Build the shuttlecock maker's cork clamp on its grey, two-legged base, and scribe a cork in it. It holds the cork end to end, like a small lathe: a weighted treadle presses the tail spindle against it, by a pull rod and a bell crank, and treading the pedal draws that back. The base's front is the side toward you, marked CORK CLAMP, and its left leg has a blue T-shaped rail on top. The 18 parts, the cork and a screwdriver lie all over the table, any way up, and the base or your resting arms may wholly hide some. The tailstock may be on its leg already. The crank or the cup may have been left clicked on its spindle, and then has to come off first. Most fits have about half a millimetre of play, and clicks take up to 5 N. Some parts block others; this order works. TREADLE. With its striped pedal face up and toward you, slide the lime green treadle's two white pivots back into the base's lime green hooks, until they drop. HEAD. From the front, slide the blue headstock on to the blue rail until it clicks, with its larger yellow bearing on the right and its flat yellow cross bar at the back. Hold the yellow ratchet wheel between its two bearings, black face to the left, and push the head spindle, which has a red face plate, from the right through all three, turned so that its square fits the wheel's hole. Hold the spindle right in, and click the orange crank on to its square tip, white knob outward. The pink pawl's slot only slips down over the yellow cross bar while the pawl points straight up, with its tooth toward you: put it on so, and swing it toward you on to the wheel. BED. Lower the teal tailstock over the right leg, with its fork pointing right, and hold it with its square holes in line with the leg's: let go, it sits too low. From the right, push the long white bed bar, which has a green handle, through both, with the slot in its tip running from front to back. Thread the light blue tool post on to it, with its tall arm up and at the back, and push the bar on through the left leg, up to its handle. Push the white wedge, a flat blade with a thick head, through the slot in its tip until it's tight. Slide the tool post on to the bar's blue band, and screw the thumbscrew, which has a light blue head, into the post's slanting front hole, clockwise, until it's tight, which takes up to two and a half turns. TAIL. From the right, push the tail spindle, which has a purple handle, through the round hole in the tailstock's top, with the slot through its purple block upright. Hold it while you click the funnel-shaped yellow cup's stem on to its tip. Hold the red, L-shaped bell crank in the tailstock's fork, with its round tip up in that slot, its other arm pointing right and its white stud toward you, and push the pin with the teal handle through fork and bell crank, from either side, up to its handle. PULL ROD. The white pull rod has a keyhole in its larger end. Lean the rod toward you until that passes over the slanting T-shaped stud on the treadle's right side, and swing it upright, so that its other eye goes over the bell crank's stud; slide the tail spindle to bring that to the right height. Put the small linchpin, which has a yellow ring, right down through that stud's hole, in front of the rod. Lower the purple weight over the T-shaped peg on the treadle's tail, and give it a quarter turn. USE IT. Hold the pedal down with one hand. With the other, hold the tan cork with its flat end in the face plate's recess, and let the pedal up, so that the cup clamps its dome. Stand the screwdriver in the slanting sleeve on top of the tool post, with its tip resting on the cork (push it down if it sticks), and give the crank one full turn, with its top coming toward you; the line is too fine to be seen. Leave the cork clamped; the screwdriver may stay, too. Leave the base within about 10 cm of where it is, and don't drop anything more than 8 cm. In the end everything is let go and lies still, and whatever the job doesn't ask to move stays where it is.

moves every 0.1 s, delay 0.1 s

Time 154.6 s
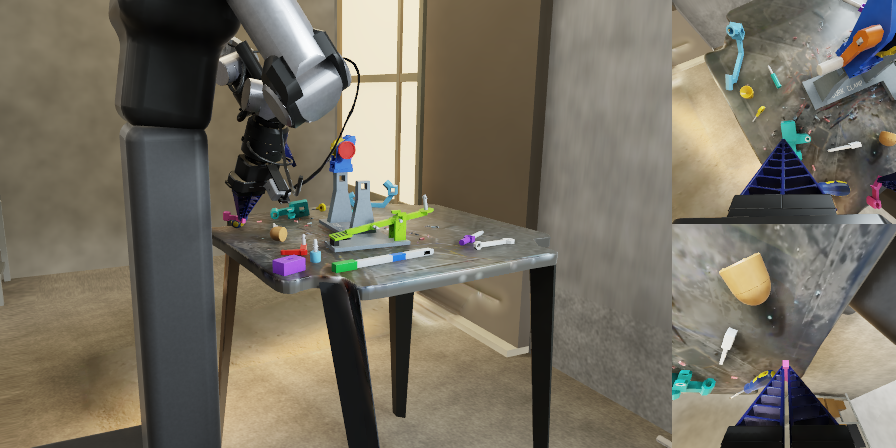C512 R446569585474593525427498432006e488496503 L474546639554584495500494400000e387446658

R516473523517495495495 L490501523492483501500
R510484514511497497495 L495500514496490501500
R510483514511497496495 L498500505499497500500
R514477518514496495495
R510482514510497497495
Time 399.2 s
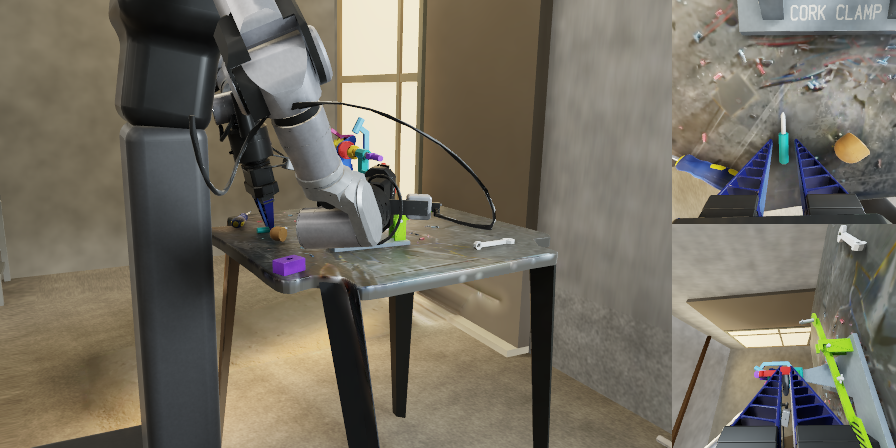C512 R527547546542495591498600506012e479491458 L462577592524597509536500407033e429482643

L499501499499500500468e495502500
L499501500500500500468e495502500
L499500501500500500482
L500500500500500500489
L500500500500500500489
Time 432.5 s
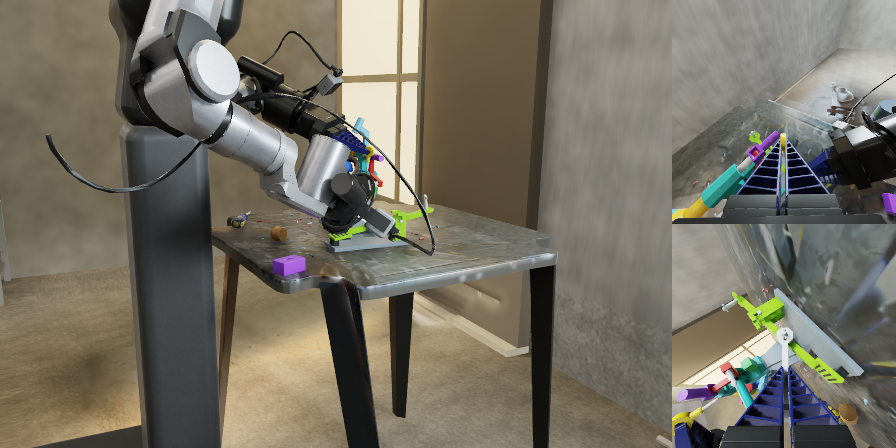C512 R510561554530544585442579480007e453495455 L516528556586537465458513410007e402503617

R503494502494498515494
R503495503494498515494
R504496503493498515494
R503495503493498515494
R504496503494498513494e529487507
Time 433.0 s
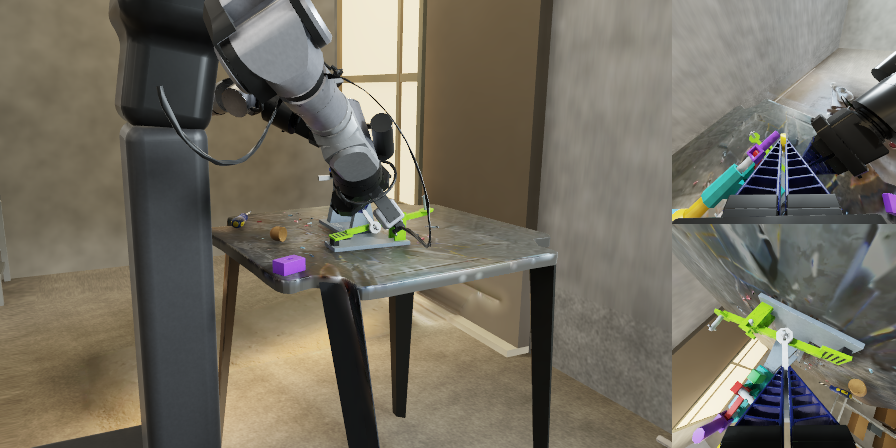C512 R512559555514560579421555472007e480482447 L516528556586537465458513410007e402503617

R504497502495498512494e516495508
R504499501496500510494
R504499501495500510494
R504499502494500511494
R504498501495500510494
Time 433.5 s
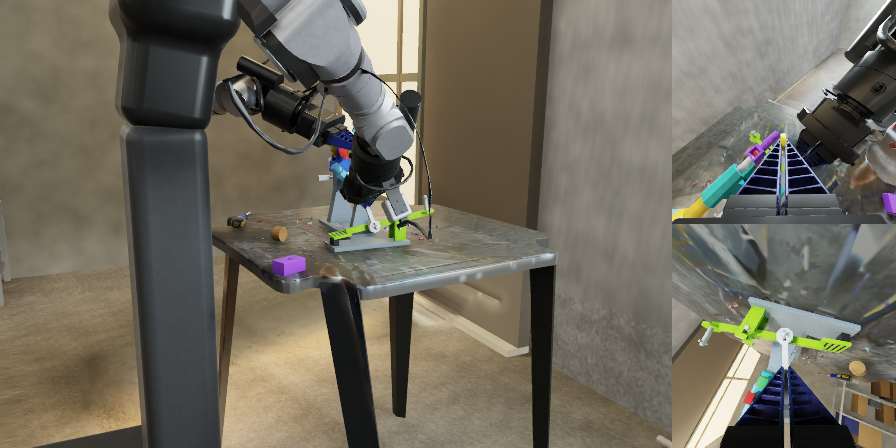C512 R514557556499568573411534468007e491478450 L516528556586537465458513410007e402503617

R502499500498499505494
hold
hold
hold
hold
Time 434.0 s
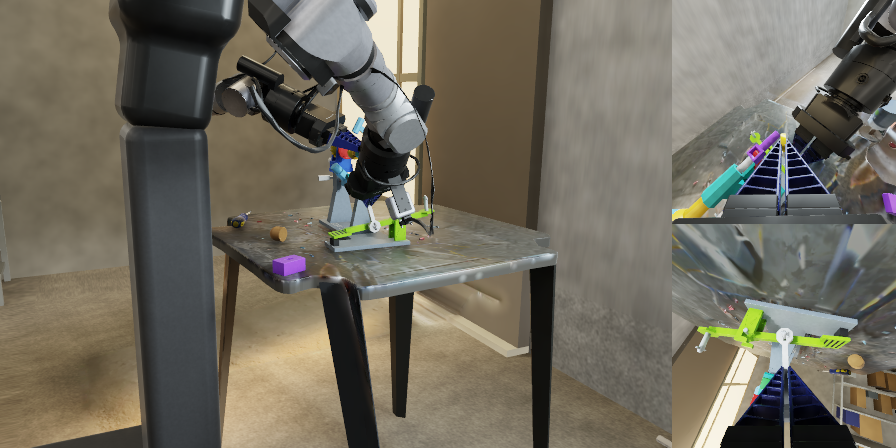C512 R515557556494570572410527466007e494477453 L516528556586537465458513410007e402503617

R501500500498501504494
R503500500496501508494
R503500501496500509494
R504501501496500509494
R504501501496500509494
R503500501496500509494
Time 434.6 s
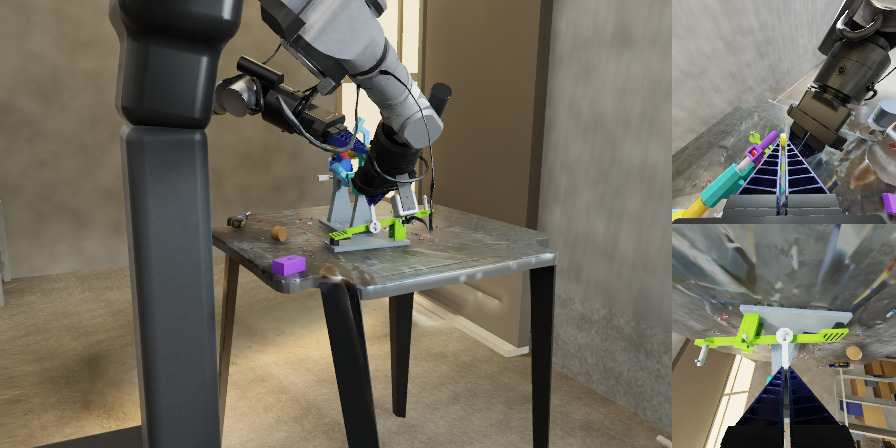C512 R516557557485572567407512466007e498477457 L516528556586537465458513410007e402503617

R504499502497501510494
R504500501497500510494
R503500501498500505494
R501500500
hold
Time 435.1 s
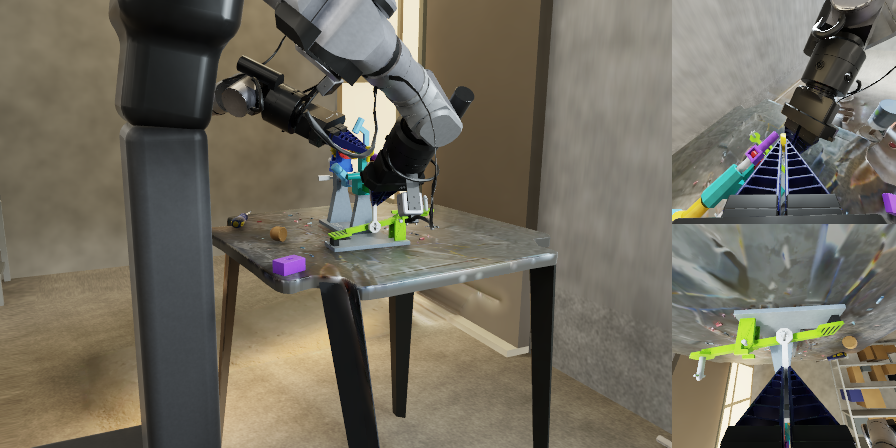C512 R518557557475573564406498466007e502477463 L516528556586537465458513410007e402503617

hold
hold
L501503499
L502505498499500500494
L503506498
L502504499
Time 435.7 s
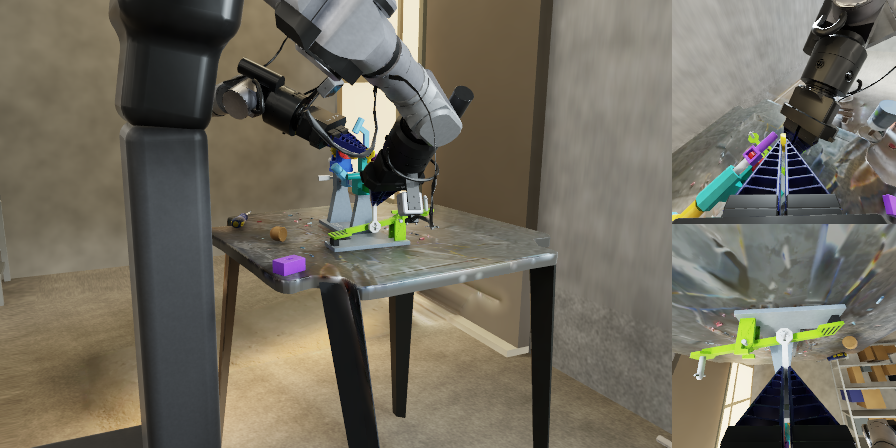C512 R518557557475573564406498466007e502477463 L517529555586537464458513410007e402503616

L501503499499500499494
L502504499
L501507500
L502506499499499500494
L501503499
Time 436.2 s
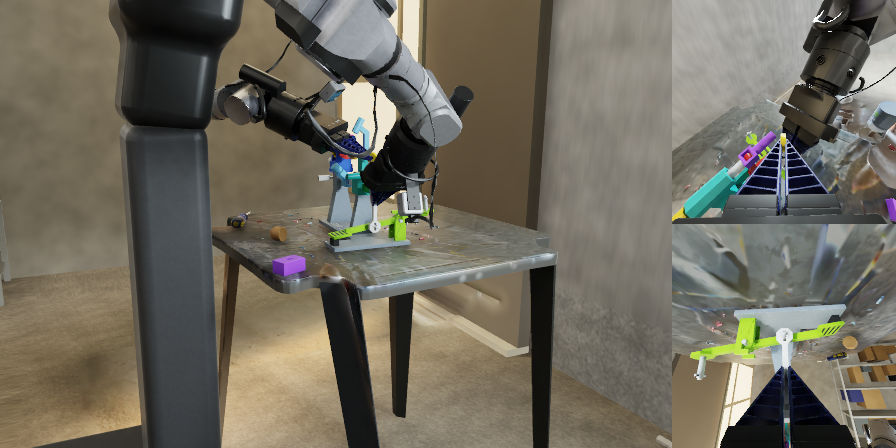C512 R518557557475573564406498466007e502477463 L518532554586535464458512410007e402503615

L500502500
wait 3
L499501501
L500502502501499501494
L500501502
hold
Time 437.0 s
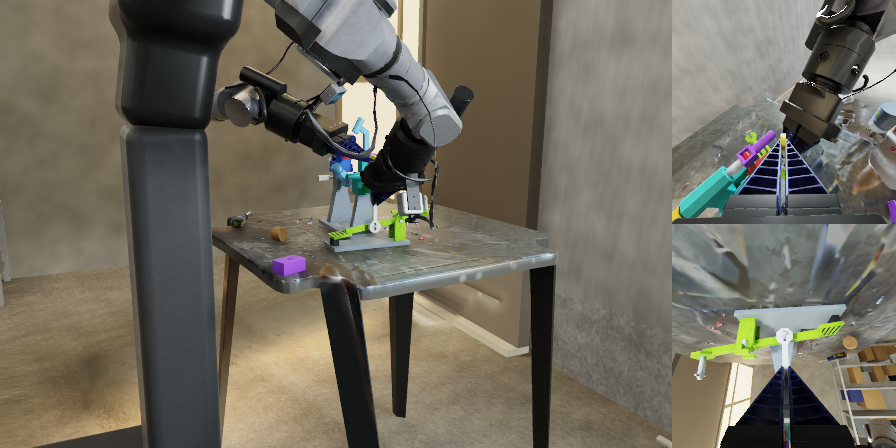C512 R518557557476573564406498466007e502477463 L518533555586536465459511410007e402504614

hold
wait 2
L500502500
L500505500501500500494
L499505501
L499504500
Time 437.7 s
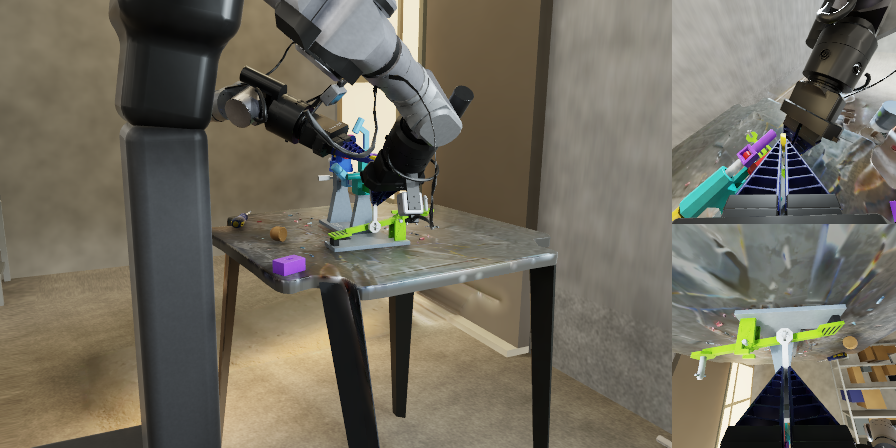C512 R518557557476573564406498466007e502477463 L518533555587536465459512410007e402504614

L499505500
L499505501
L500503500
hold
hold
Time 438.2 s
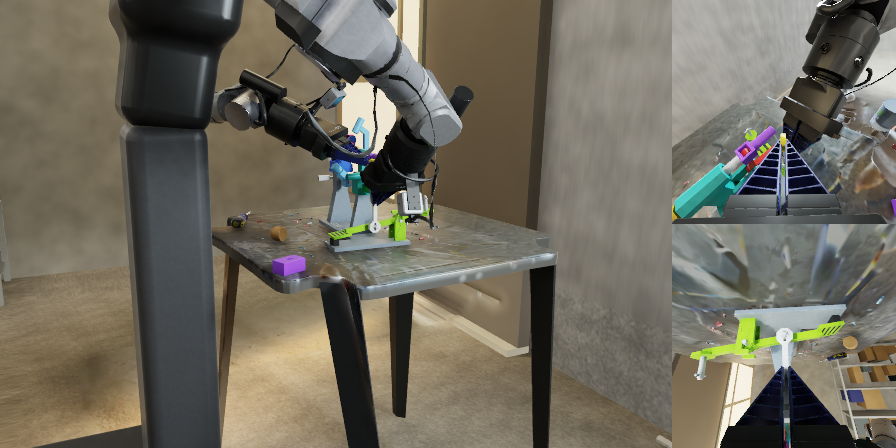C512 R518557557476573564406498466007e502477463 L518535555586537465459512410007e402504613

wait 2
L500502501
L499504501
L499506501
L499507501
L500506501
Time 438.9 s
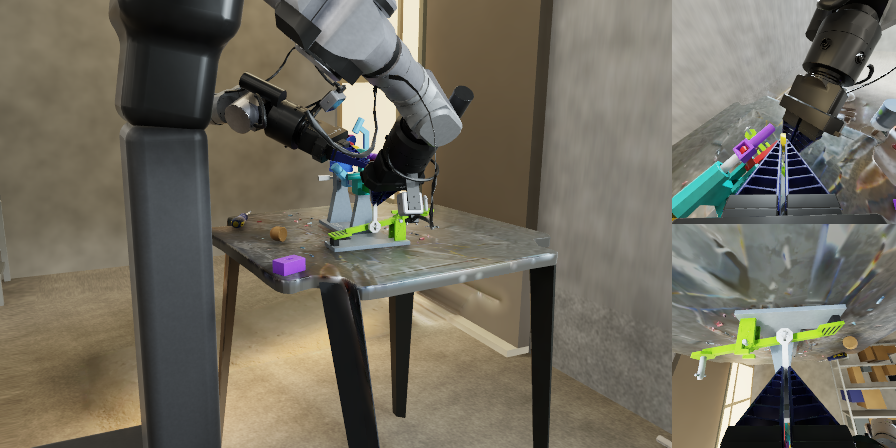C512 R518557557476573564406498466007e502477463 L518536555587536465459512410007e401504613

L500505501
L499503501
hold
hold
hold
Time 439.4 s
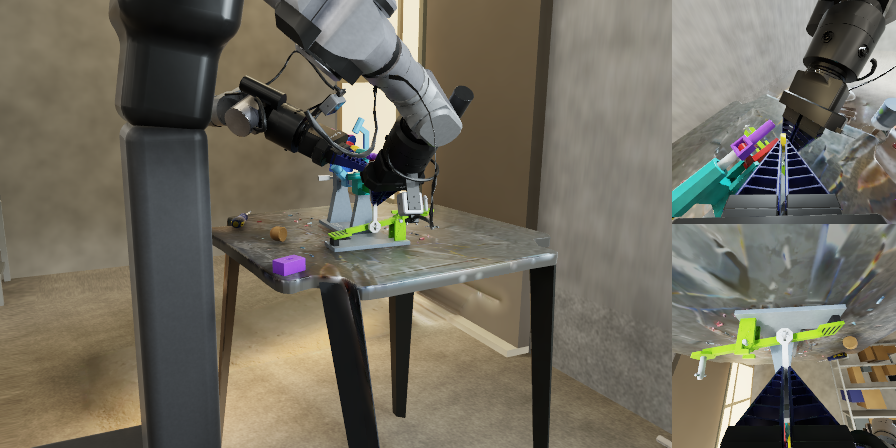C512 R518557557476573564406498466007e502477463 L518538555586536465459512410007e401504613

hold
R500500500500500500514 L500500500500500500518
R500500500500500500508 L500500500500500500518
R500500500500500500505 L500500500500500500514
hold
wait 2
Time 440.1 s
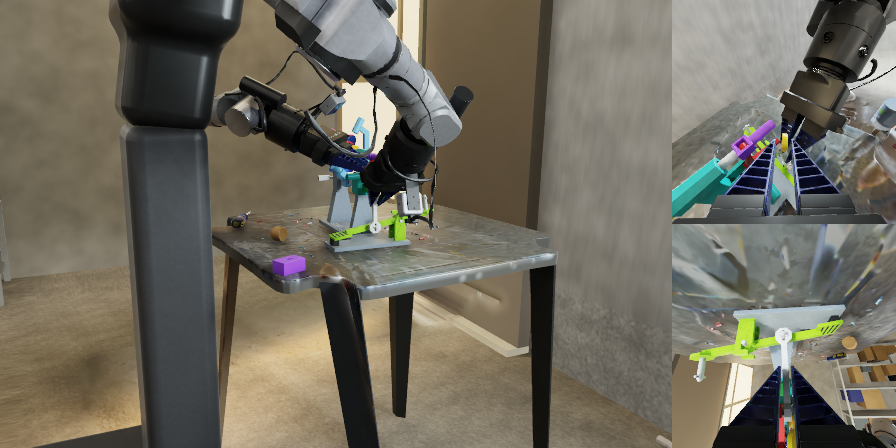C512 R518557557475573564406498466015e502476462 L518538555586536465459512410023e400504613

hold
R503492493 L491497504
R506484486 L483493507
R506479479497499498518 L476492510
R502477475495497496518 L473491511
R500484484497497496511 L482495507
R490491485495496495521 L483501511
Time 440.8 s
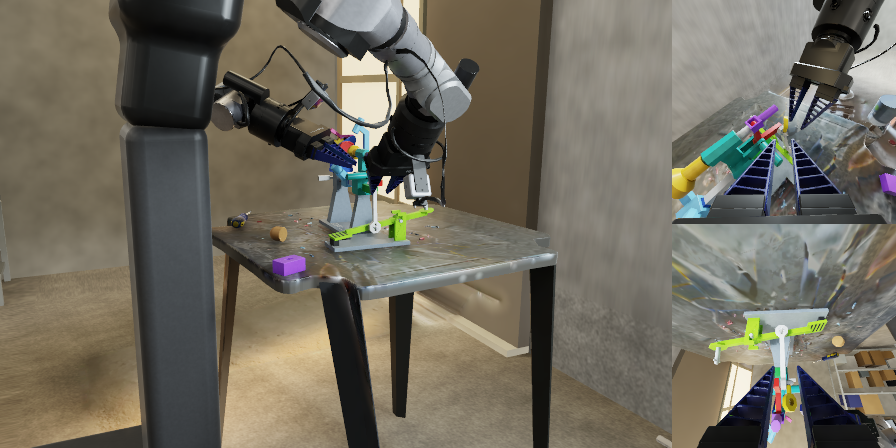C512 R520549549476576561406499465031e503469455 L509535560586537466459512410023e392501617

R482494479492494492520 L477505518
R481494480493494493512 L476508519
R477497482493494494512 L479510518
R474501479491493493511 L479514520
R474501481492493493506 L479518521
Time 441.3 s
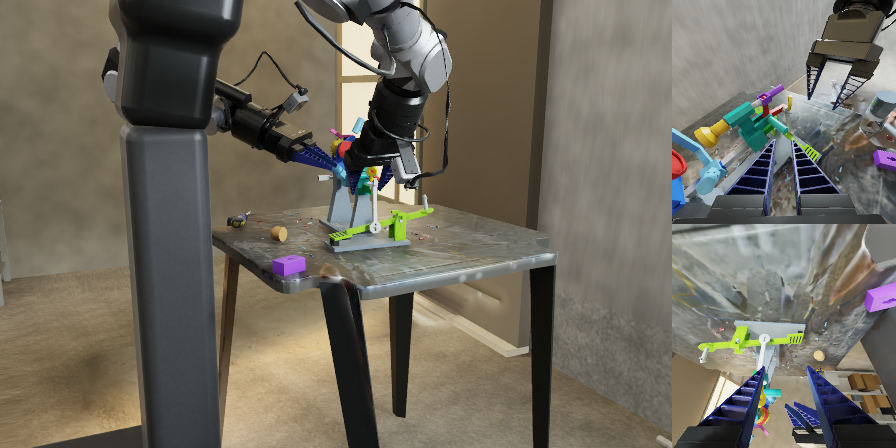C512 R511547537482587546410504456059e502459448 L498538568587536465459512410023e381494621

R474502483493493494511e494494491 L480519521
R471504482492493494510e493498493 L480520522
R472505482492494495506 L481520521
R471507482492493495500 L490511512
R470510481490493495500 L497504504
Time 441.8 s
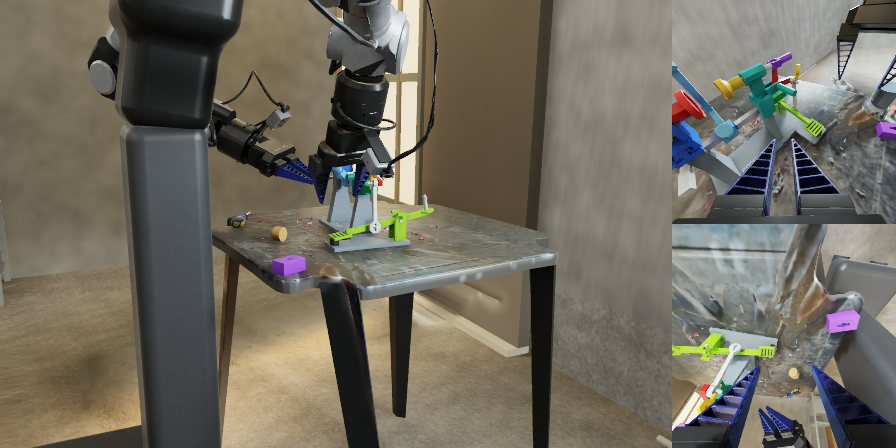C512 R498549528488594531416507446071e500456444 L488547578587536465459512410023e373489623

R470510483491494496500
R472512485492493496500
R472514484491493496500
R474513486492494497500
R483508493495496499500
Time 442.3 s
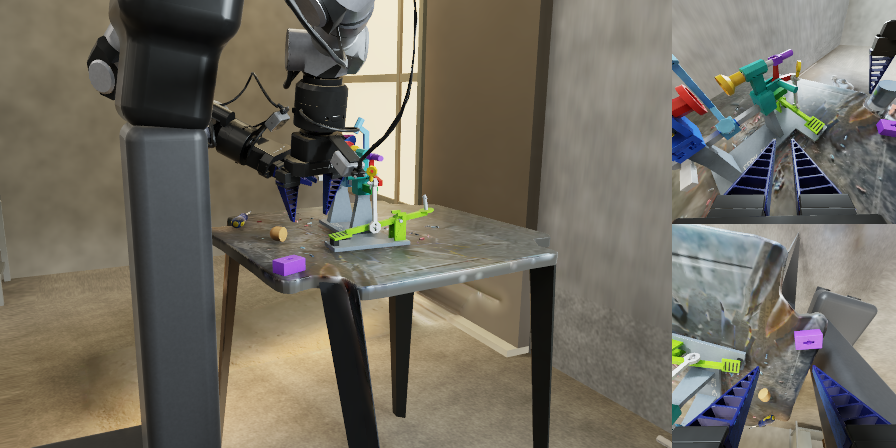C512 R485556519494599513424504436071e498462446 L488547579586536465459512410023e372488623

R489510495496497499500e494517505
R492512496496497498500e493519506
R491513495495497498500
R494511496496497498500
R494509496497498499500
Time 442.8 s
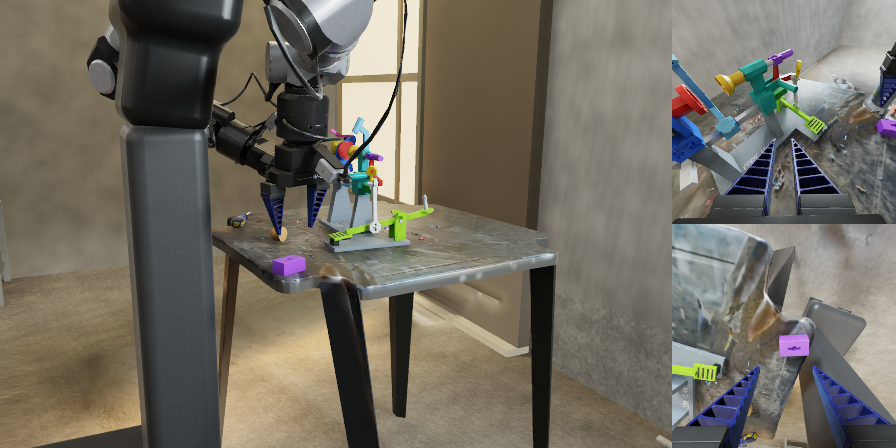C512 R479561516497600505428501431071e496470449 L488547579586536465459512410023e372488623

R496507496
R497506497498499500500
R498505498498499499500
R498505498498499499500
R497505498498499500500
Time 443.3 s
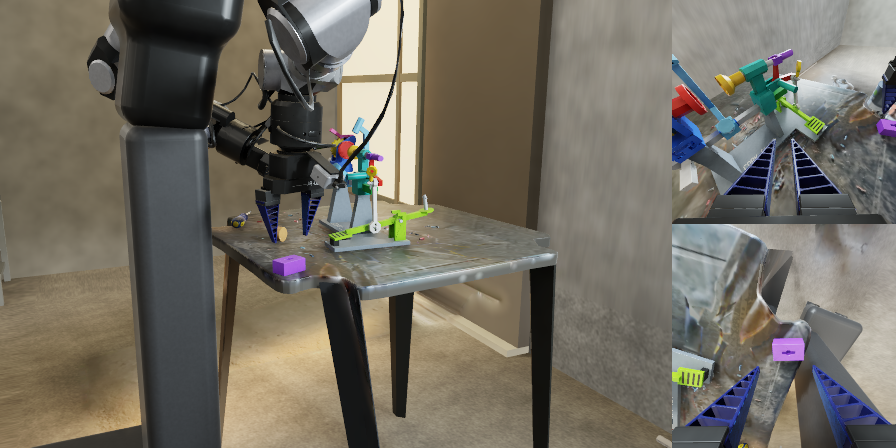C512 R478564515498600501429500429071e495474450 L488547579586536465459512410023e372488623

R498505498498499499500
R500503499
hold
hold
hold
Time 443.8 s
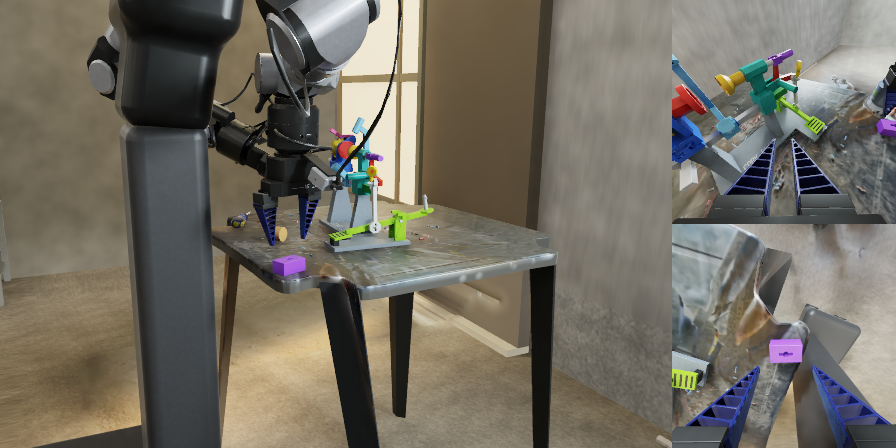C512 R477565514499600499430499428071e495475452 L488547579586536465459512410023e372488623

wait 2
R500507500
R500514500
R499517499
R499515499
R499511499
R499508500
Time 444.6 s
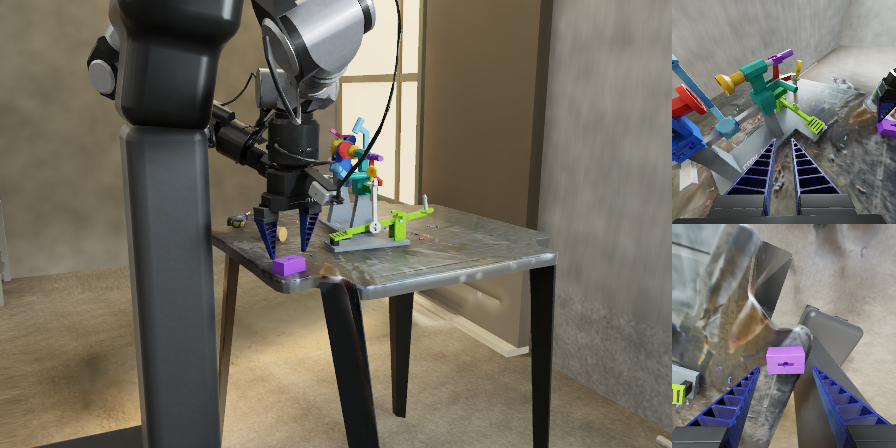C512 R477572514500600499430499429071e493478452 L488547579586536465459512410023e372488623

R500507500
R500507501
R500507501
R499504500
R499504500
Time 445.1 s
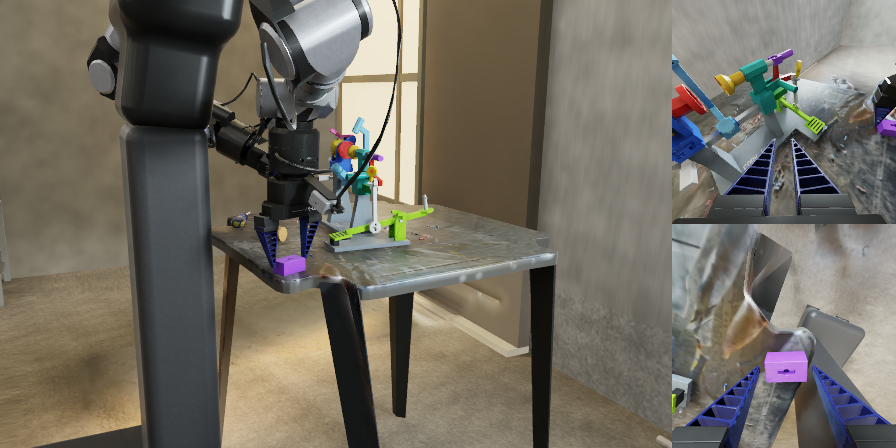C512 R477575514500600499430499429071e493479453 L488547579586536465459512410023e372488623

R500505500
R500504500
hold
hold
R499500501501500501460
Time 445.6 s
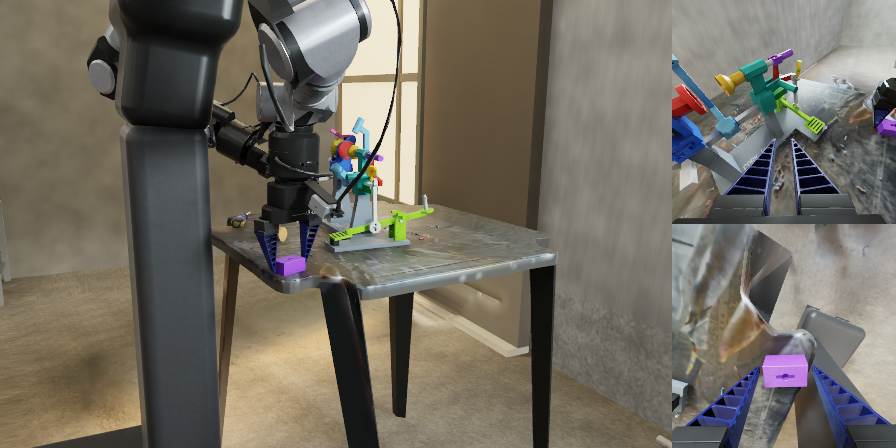C512 R477577514500600499430499429071e492480453 L488547579586536465459512410023e372488623

R499500501501500501460
R501500499500500500460
R501500500500500500460
R501500500500500500460
R501500500500500500460
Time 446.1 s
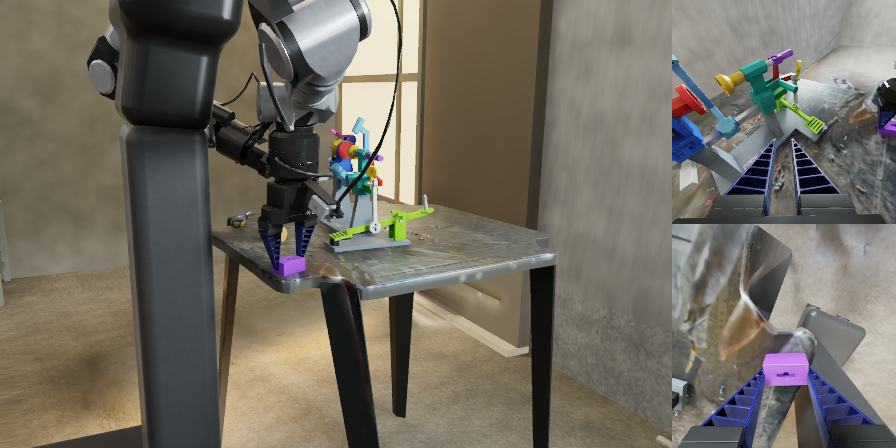C512 R477577514499600500430499429052e492479453 L488547579586536465459512410023e373489623

hold
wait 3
R500488500 L506504487500502507487
R500477500 L512508475499504513487
R503473499501498500490 L517506467498506512482
R507475495501496499490 L516509467499505511488
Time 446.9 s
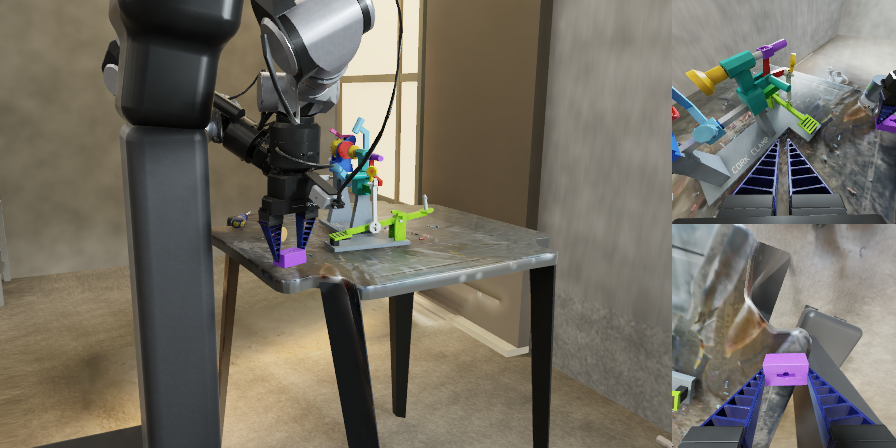C512 R477571513499600499430498428052e494476452 L491550573580547463455506411007e382491628

R509478492501495499490 L514510469499504510500
R516478496501492500490 L513513471499504510500
R525478499501489499490 L512517474500504510500
R531477501502488497490e509478495 L513518475500504510500
R517485501502493499490e503488495 L507512485500502506500
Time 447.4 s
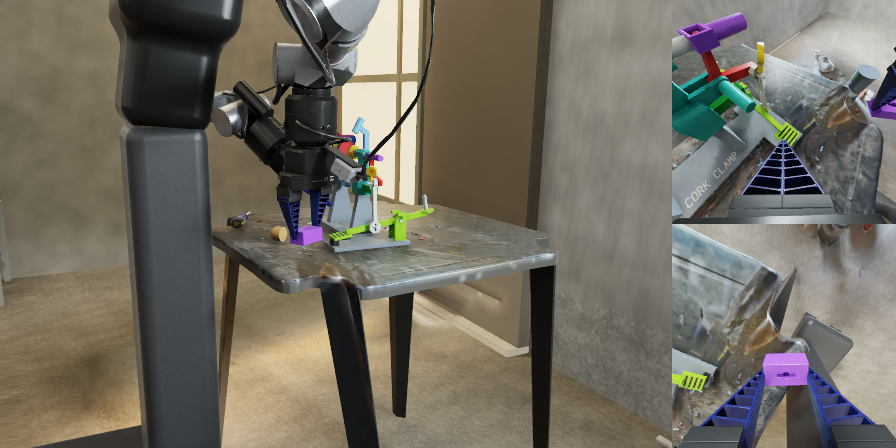C512 R485562509500600498439499421052e498466448 L497556559568559457450496414000e401496630

R518488507501494499490 L504510494501501503500
R522486510501490499490 L501516496500501504500
R534482513501488497490 L503518495500501504500
R521489508501493499490 L502512498
R521490511501494498490 L501508499
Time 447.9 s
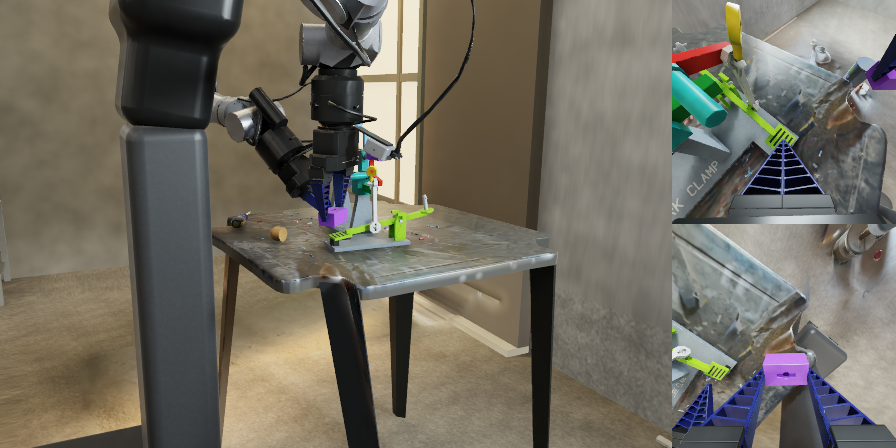C512 R498553512503600500455501411052e503460449 L500564554562565456448491415000e411499627

R524488513500490499490 L501509500
R532485519501489498490 L501512500
R520491512500494498490 L500508500
R519492514500493498490 L499503500
R522491518500490499490
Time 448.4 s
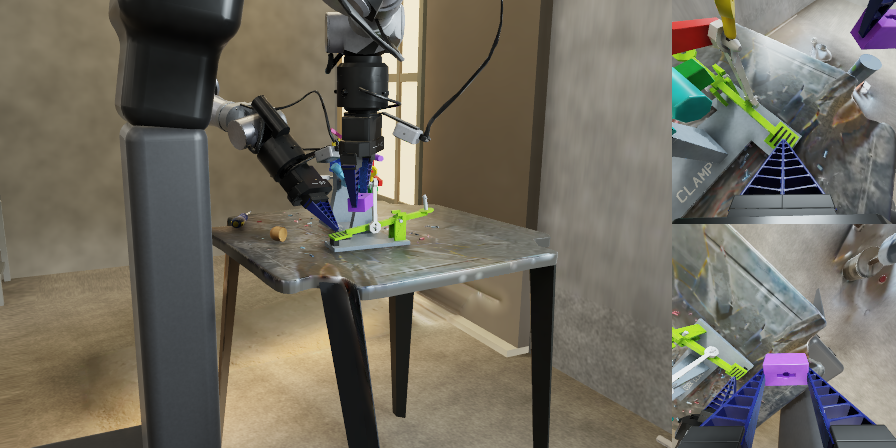C512 R509548517505600501469502405052e508457454 L501568554561565456448491415000e412499626

R531488522501490498490e509504518
R519492514500494498490e505505511
R518493516500494498490
R521493521500490499490
R528490525501490498490
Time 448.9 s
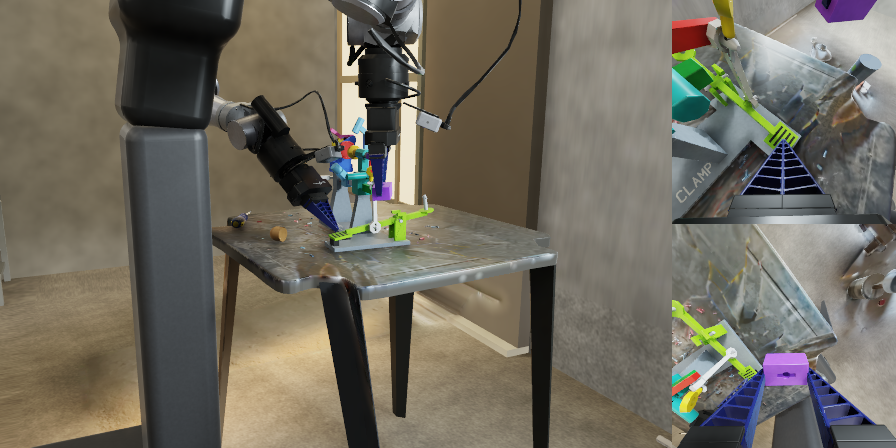C512 R519545524507600501483502401052e511458461 L500568554561566456448491415000e412499626

R517493515500494499490
R516494517500494499490
R519495523499490499490
R525493528500489498490
R515496517500494499490
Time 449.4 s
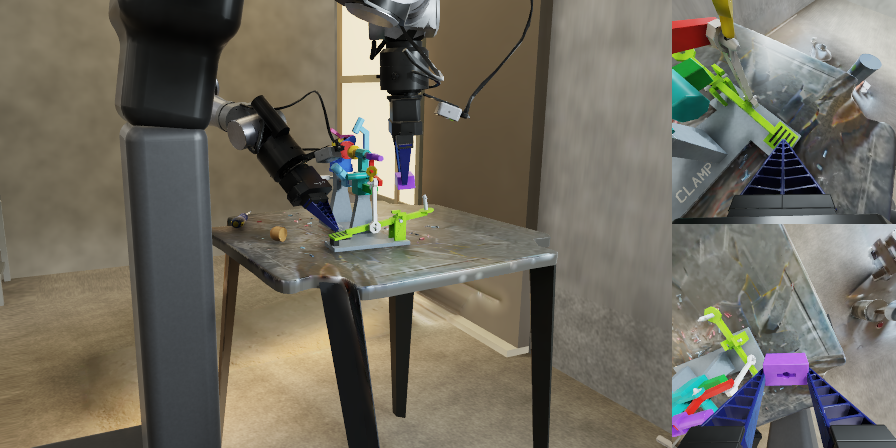C512 R532541536509600502502502400052e516458473 L500568554561566456448491415000e412499626

R514497518500495498490
R517498526499491498490
R521496532500489498490e503505534
R513497519500494499490e501505521
R510500521500495499490
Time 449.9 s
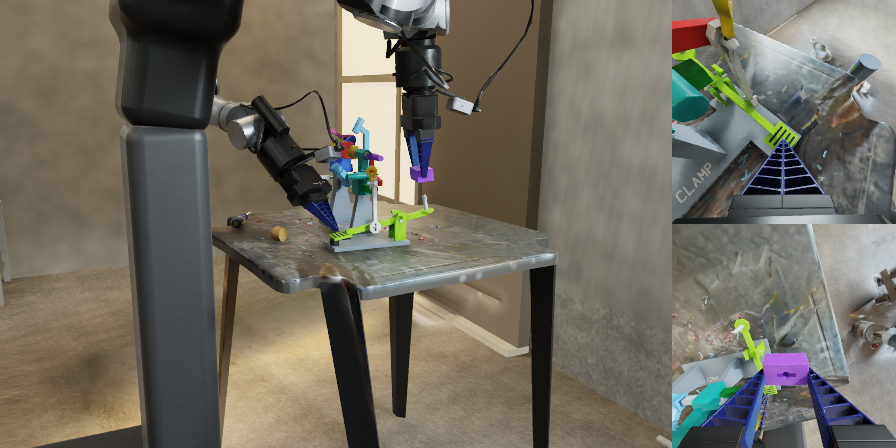C512 R541540547511599503516501401052e518459486 L500568554561566456448491415000e412499626

R511503529499491498490
R512502536500490498490
R509501521500494499490
R503504520499495499490
R499508524499494499490
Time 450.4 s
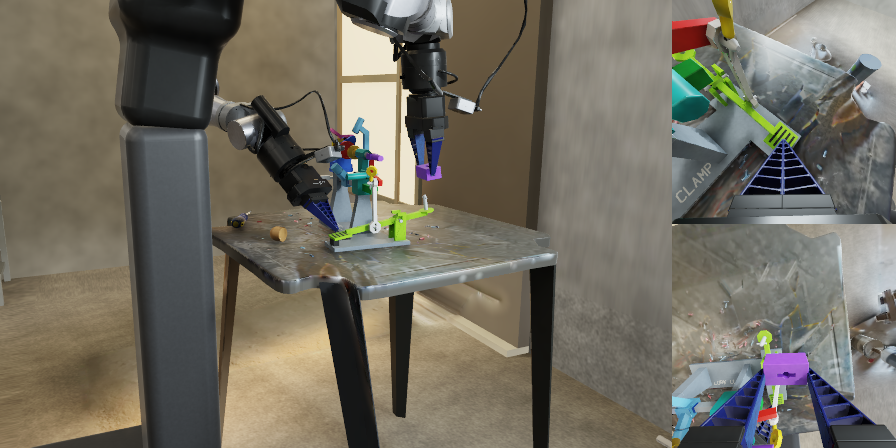C512 R546541559513599504529500404052e518460499 L500568554561565456448491415000e412499626

R497508527500494499490
R501505515500497498490
R500507509
R500510507
R499510506
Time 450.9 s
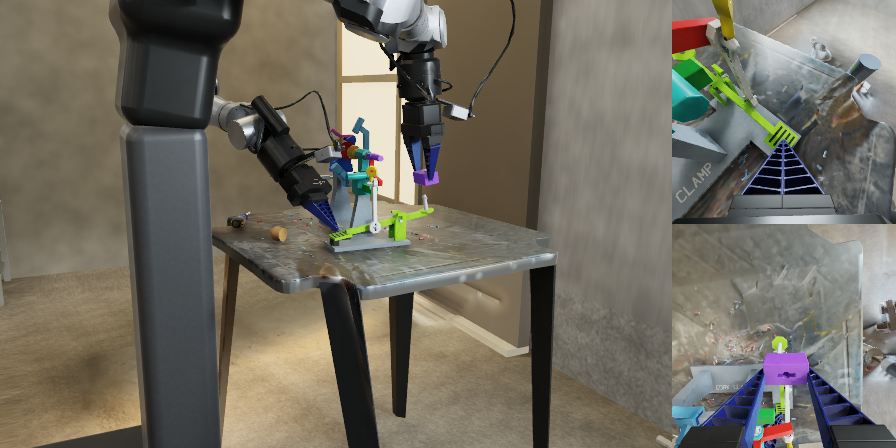C512 R545545567514599504535499406052e516461507 L500568554561565456448491415000e412499626

R499506503
R499505503
R499506503
R499506503
R499505503
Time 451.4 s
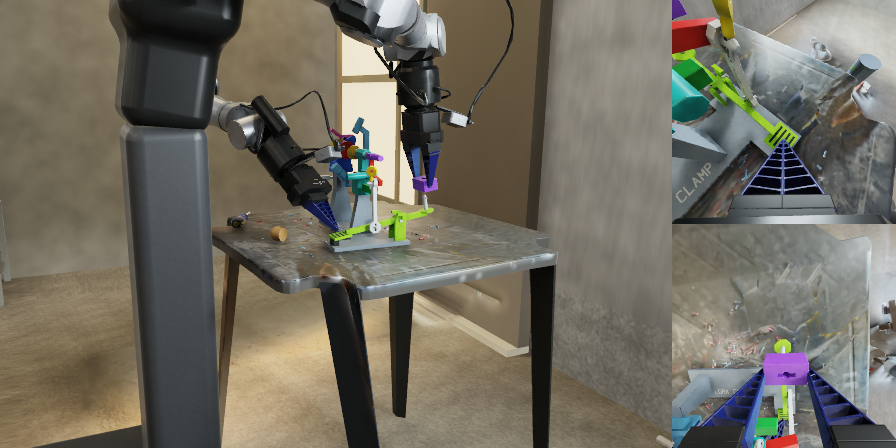C512 R546549569514599504535499406052e515463510 L500568554561565456448491415000e412499626

R499505504
R499505504
R499504502
R499502502
R499501502
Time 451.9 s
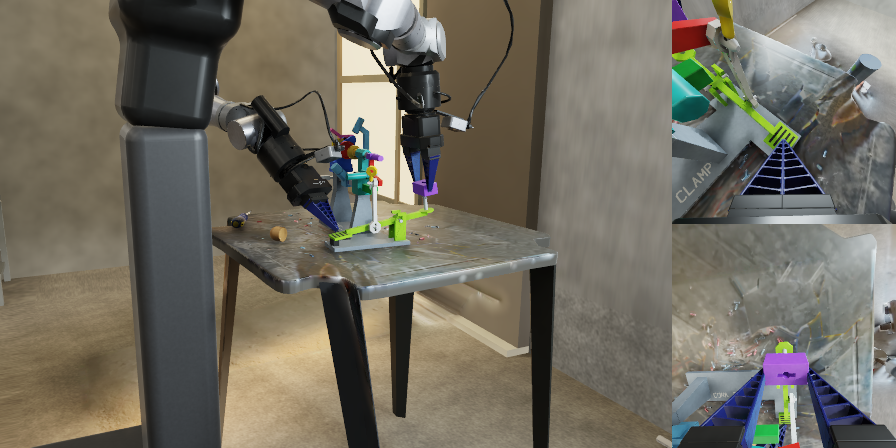C512 R546551570514599504535499406052e514464511 L500568554561565456448491415000e412499626

R499500502
hold
R499500502
hold
hold
hold
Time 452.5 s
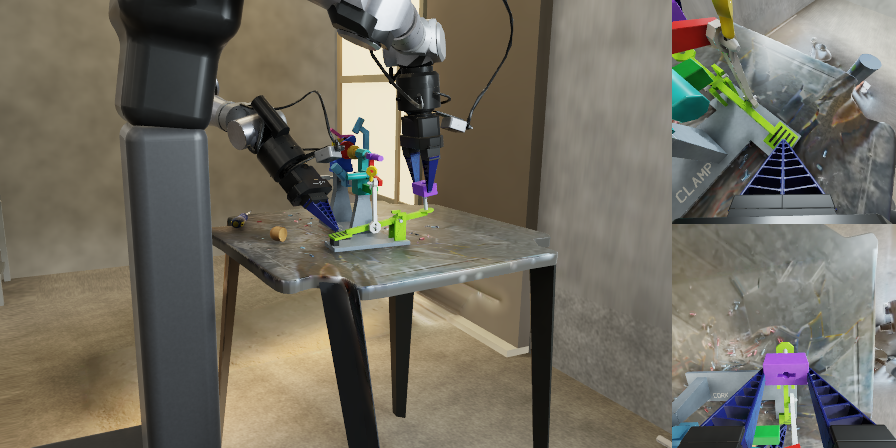C512 R545551570514599504535499406052e514464512 L500568554561565456448491415000e412499626

hold
L501502500
L501504500
L501505501
L501503501
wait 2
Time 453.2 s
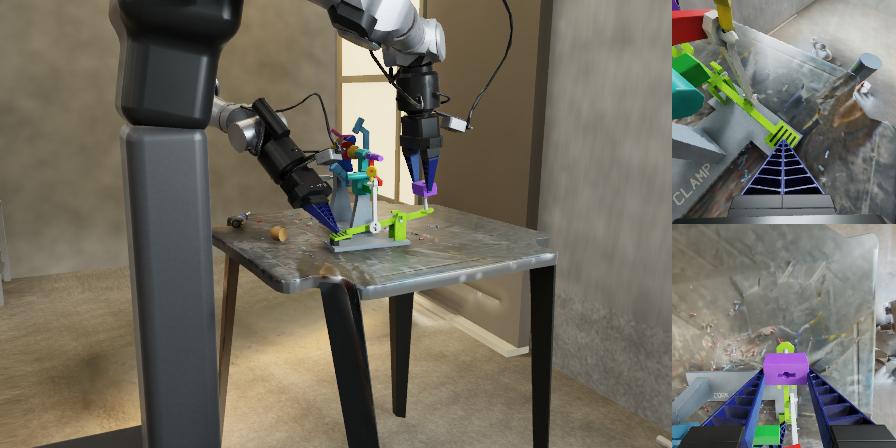C512 R545551570514599504535499406052e514464512 L501570554561565456448491415000e412499625

hold
R499499500499500502490
R499498500498500504490
R500498499499501503490
R501499499
hold
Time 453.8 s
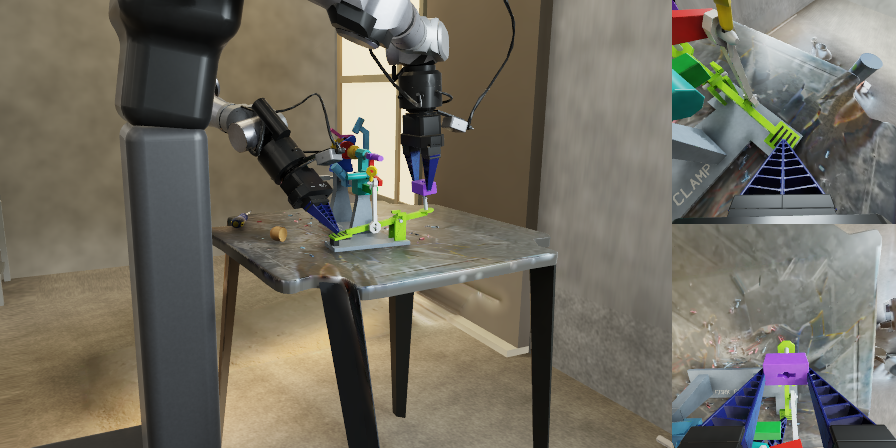C512 R545551570511599503536499407052e513463514 L501570554561565456448491415000e412499625

hold
hold
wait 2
R500503499
R500505500
R500506500
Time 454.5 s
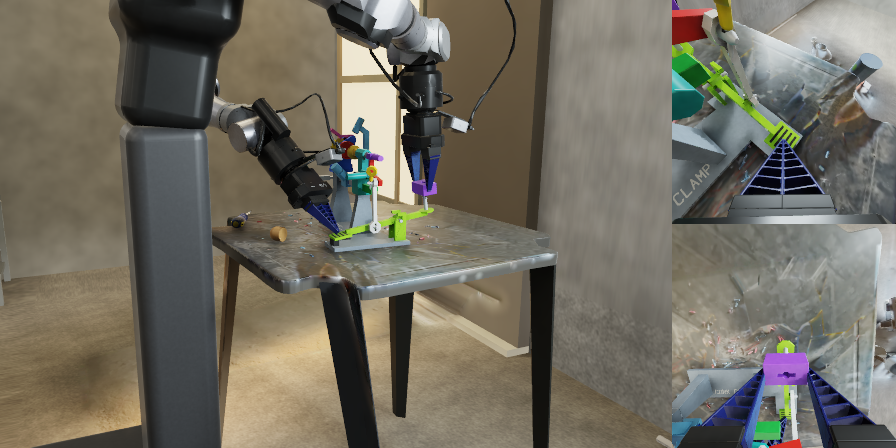C512 R545551570511599503535499406052e513463514 L501570554561565456448491415000e412499625

R501506500
R502507499
R501507499
R501505499
R501502499
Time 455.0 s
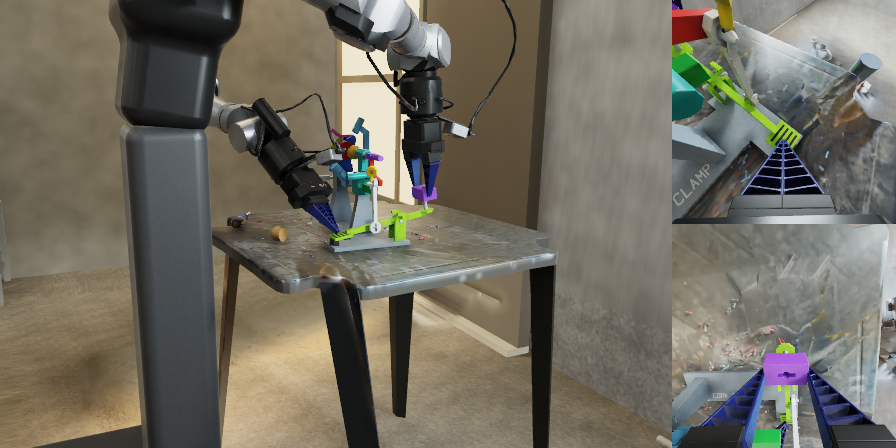C512 R545554570511599503535499406052e512465515 L501570554561565456448491415000e412499625

hold
hold
R501504500
R501508500
R501509500
R501508499
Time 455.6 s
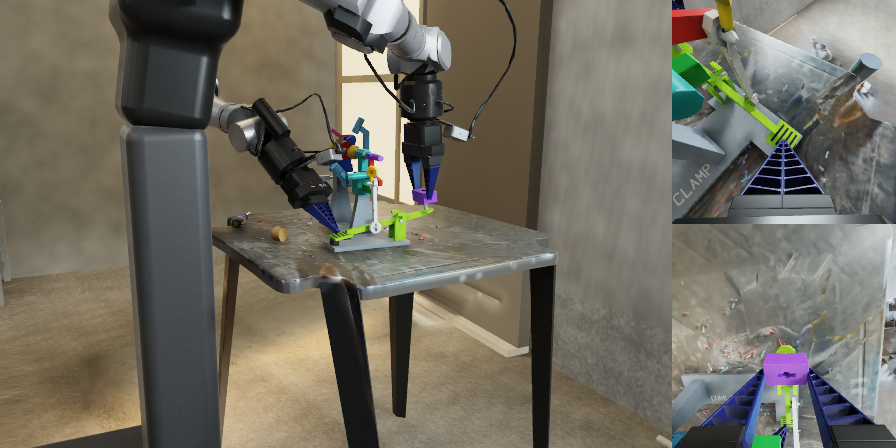C512 R546556570511599503535499406052e512465516 L501570554561565456448491415000e412499625

R501506499
R501506499
R501507500
R501507499
R501505499
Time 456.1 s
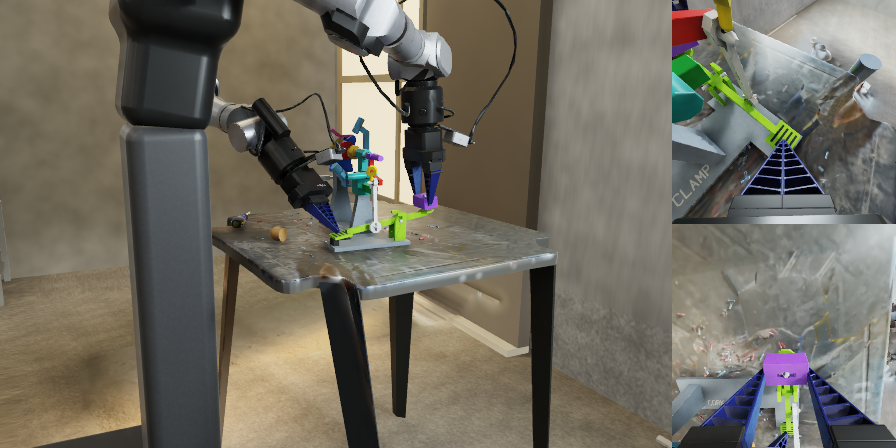C512 R546558571511599503535499406052e510466518 L501570554561565456448491415000e412499625

R501503499
R501502499
R501502499
R500502499
R500501499
